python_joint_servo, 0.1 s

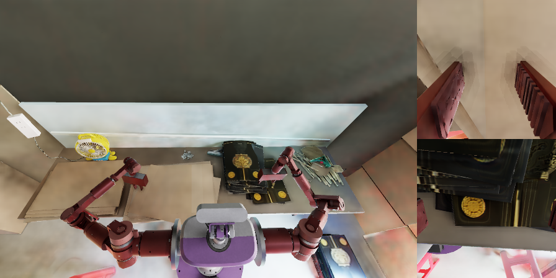R joints 157 -40 -126 -107 85 127 45, 385 -387 160, 2 3 -100, 5 -100 -3, 92. L joints 29 30 -24 -102 -80 100 -27, 390 526 62, -17 4 -99, -21 -98 0, 39. Camera -93 57 1224, 63 -4 -78, -2 -100 3
right.servo_j([2.740, -0.694, -2.191, -1.866, 1.492, 2.211, 0.792])
right.gripper.move(0.092)
left.servo_j([0.504, 0.521, -0.420, -1.785, -1.402, 1.752, -0.467])
left.gripper.move(0.039)

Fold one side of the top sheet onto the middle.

left.servo_j([0.507, 0.521, -0.418, -1.785, -1.399, 1.747, -0.463])
